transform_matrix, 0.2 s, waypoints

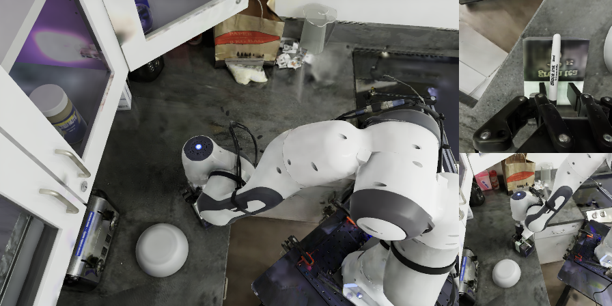R 484 236 107, 0 0 -100, 18 98 0, 35. Camera 151 417 1152, 35 -29 -89, -64 -77 0
matrix: -0.984 0.176 0.002 0.484 0.176 0.984 0.001 0.236 -0.002 0.001 -1.000 0.107; gripper: 0.035

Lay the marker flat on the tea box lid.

matrix: -0.984 0.176 -0.002 0.488 0.176 0.984 -0.005 0.234 0.001 -0.005 -1.000 0.160; gripper: 0.038
